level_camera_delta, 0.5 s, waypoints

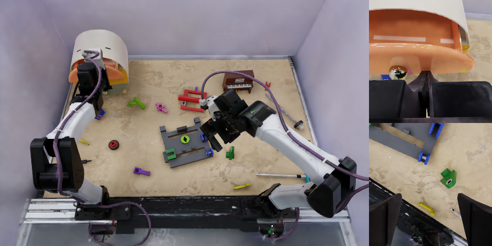R 136 786 376, -27 91 30, 75 1 66, 84. L -318 763 630, -12 38 92, 99 -1 13, 0. Camera 966, 0 87 49, 100 0 0

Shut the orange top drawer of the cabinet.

R500500500501501500499 L497489518505502500500
